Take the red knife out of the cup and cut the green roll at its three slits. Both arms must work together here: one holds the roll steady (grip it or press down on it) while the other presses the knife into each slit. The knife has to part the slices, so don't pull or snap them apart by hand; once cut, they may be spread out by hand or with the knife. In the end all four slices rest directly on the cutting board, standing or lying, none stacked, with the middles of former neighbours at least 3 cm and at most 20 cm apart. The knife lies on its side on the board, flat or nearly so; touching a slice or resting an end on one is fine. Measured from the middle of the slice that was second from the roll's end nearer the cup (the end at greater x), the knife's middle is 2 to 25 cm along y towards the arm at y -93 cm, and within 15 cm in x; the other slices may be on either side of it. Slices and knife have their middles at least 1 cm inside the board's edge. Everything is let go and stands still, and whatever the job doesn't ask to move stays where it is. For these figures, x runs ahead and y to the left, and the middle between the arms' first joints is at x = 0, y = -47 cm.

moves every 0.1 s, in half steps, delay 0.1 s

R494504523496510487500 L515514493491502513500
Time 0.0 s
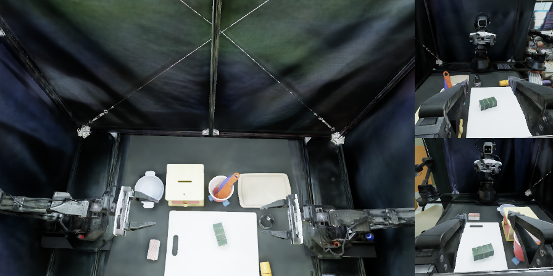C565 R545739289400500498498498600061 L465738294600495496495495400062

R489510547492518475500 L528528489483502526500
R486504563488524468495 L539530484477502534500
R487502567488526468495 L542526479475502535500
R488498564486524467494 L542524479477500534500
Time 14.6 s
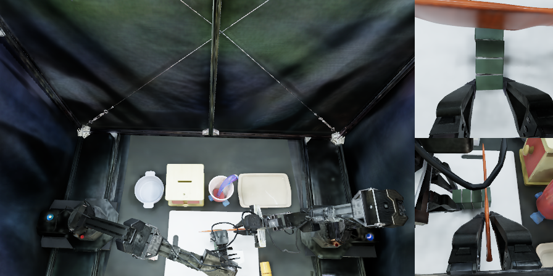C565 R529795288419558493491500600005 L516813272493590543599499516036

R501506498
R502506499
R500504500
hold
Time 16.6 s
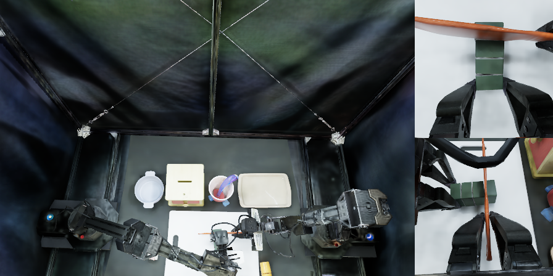C565 R527803287420560494494501600005 L516813271494590543599500516036

R481498506
R480498508
R482496510
R485492507
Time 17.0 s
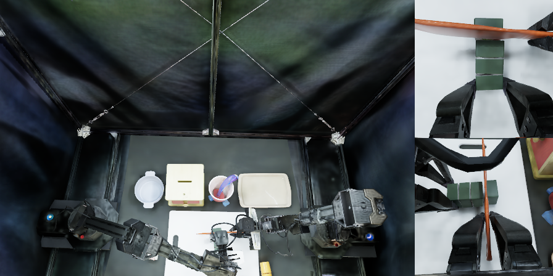C565 R525804288420560494493501600005 L516813271494590543599500516036

R488492502
R489492499
R491492499
R489490499
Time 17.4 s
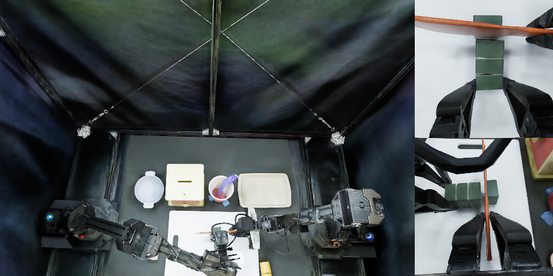C565 R525804288420560494493501600005 L516813271494590543599500516036

R494492500
R496494499
R498496499
hold
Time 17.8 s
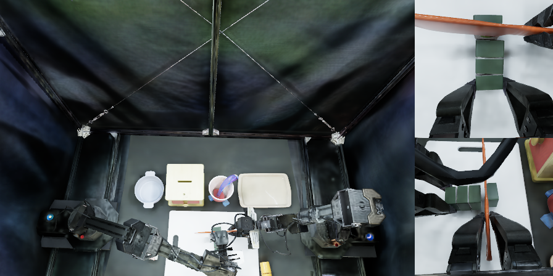C565 R524803288420559494493501600005 L516813271494590543599500516036

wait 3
R506514498
R510528497496500501495
R512532519
R515532541
R513524563
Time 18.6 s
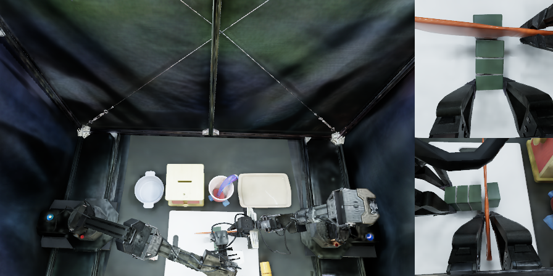C565 R524806291418557492492502600005 L516813271494590543599499516036

R509516562
R506508540
R503502518
R508474498
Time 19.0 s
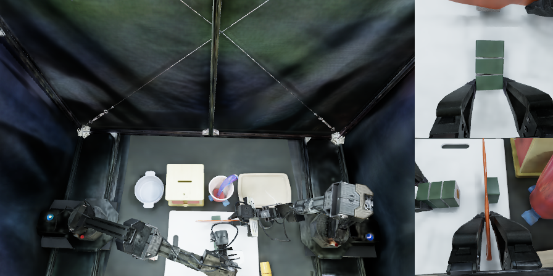C565 R525807299419558493493502600005 L516813271494590543599499516036

R510442491
R515436468
R520452442
R520478444
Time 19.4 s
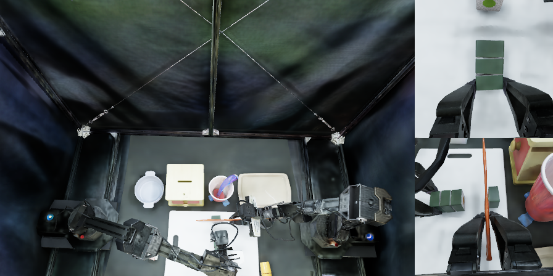C565 R526797295419558493493502600005 L516813271494590543599499516036

R525498438
R528510435
R525514438
R523516459
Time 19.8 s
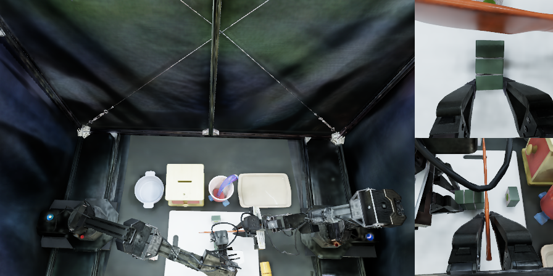C565 R529796283419558492491501600005 L516813271494590543599499516036

R523520485
R521522494
R519526494
R511530495
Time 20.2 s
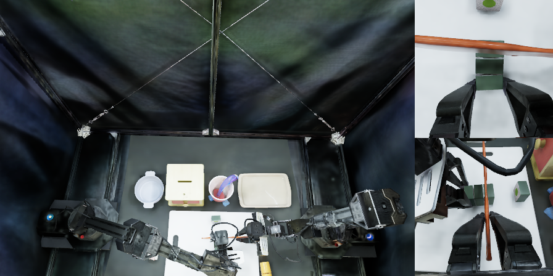C565 R531797282418557493493503600005 L516813271494590543599499516036

R505530494
R498524492
R492520488
R485514486
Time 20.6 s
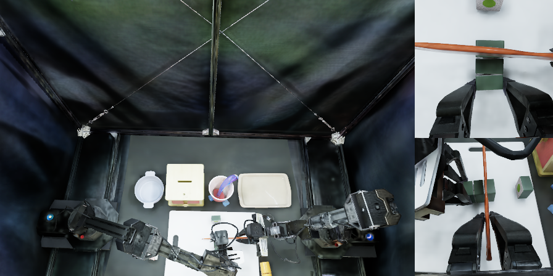C565 R530801281419558493494503600005 L516813271494590543599499516036

R483512484
R481512493
R485514498
R489516504
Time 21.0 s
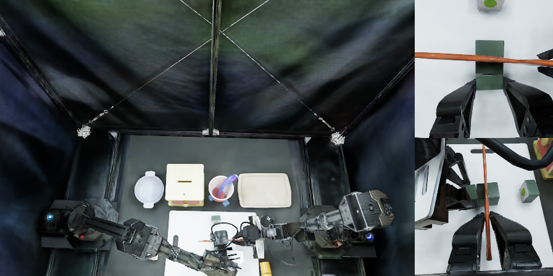C565 R527801279419557493493502600005 L516813271493590543599500516036

R494518508
R493518512
R496520516
R499520517
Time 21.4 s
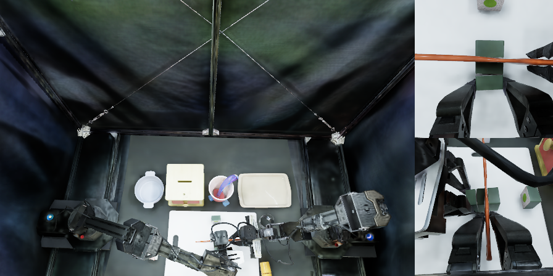C565 R524801280418557492492502600005 L516813271493590543599500516036

R502520512
R507520508500500494495
R507516504
R507516504
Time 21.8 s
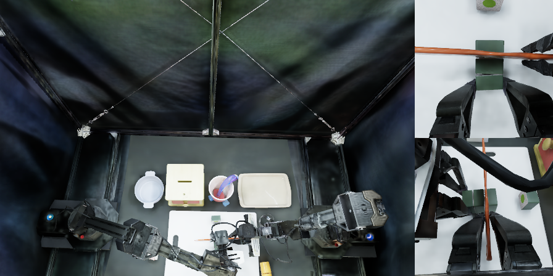C565 R524802281418557492491502600005 L516813272494590543599500516036

R507514504
R507514504
R507514504
R506510505
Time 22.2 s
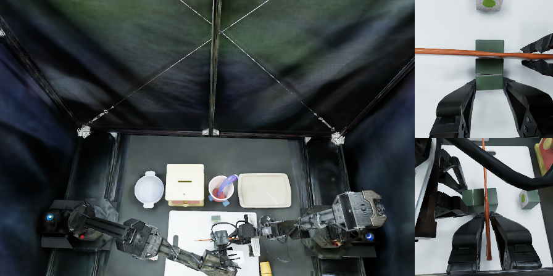C565 R524802281419558491491502600005 L516813271494590543599499516036

R505508503
R505508503
R503502503
R499496498
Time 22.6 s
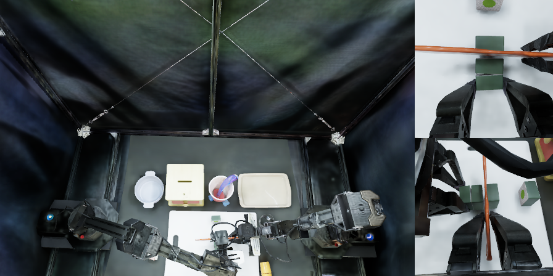C565 R525804282420560492492502600005 L516813272494590543599499516036

R499494496
R499494496
R497494497
R498494499
R499496496
R498496499
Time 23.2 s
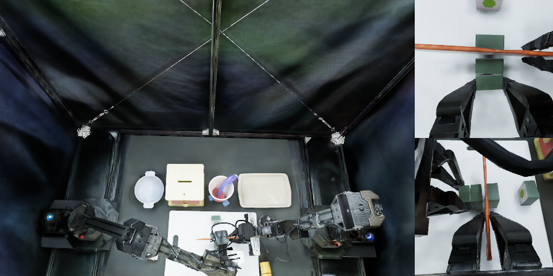C565 R525804282420559492492502600005 L516813272494590543599499516036

R499496498
R499496498
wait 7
R506516505500496500495
R509532508502492499495
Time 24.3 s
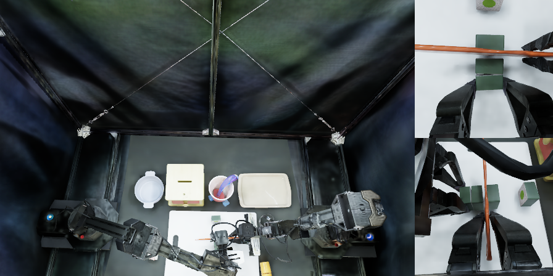C565 R525803281419558491491502600005 L516813271494590543599499516036

R508534520
R510530533
R506518540
R503516543
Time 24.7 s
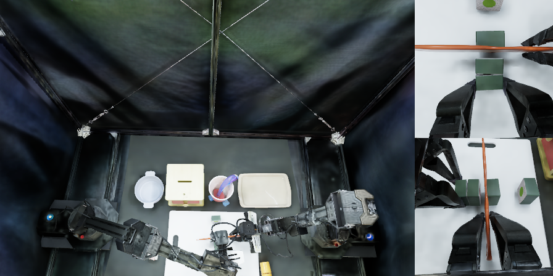C565 R526807285419558489487501599005 L516813271494590543599500516036

R501510529
R501504516
R505472503
R508442498
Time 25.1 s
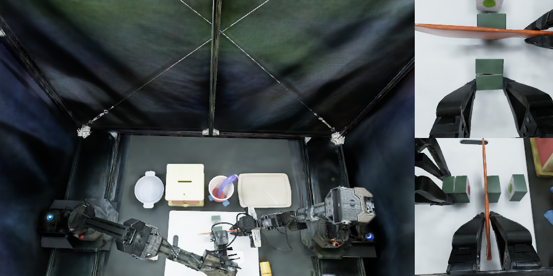C565 R526807289420559489488502599005 L516813271494590543599500516036

R513436479
R517448459
R522478443500498500495
R525500438499494498495
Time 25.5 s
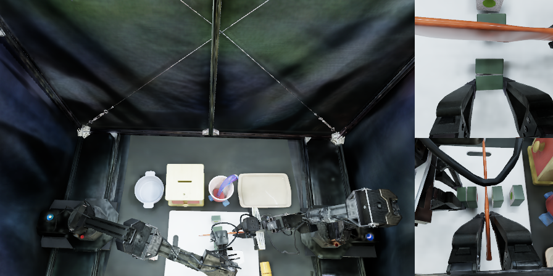C565 R529796283419558489487501599005 L516813271494590543599500516036

R523514458
R518518476
R513518494
R510522499
